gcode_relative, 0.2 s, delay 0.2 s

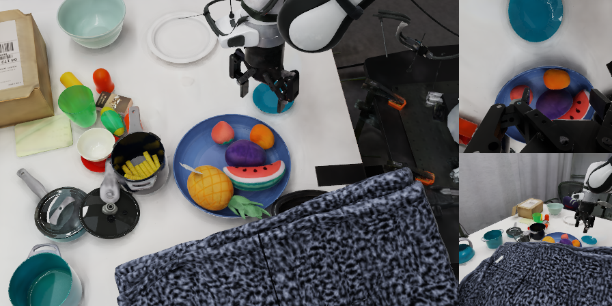R 496 -29 120, -1 18 -98, -79 60 12, 83. Camera 606 569 943, -3 -50 -86, -100 8 -1

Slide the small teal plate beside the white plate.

G91 G1 X-1.2 Y-6.8 Z-3.0 A-1.6 B-0.4 C1.3 S83.6
